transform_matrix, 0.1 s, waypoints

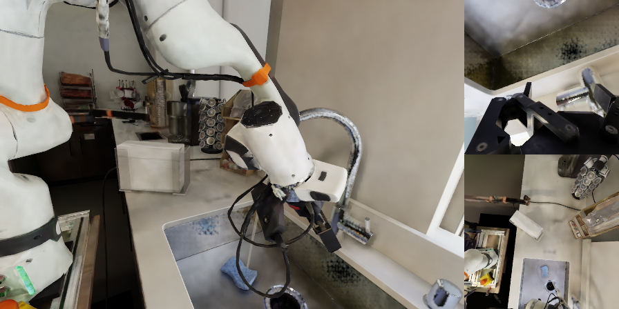R 606 -274 104, 58 -7 -81, 36 92 17, 88. Camera 207 -533 422, 45 84 -31, 89 -46 6
matrix: -0.735 0.355 0.578 0.606 0.386 0.919 -0.075 -0.274 -0.558 0.168 -0.813 0.104; gripper: 0.088

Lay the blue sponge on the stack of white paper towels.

matrix: -0.732 0.415 0.539 0.576 0.452 0.889 -0.072 -0.242 -0.510 0.191 -0.839 0.092
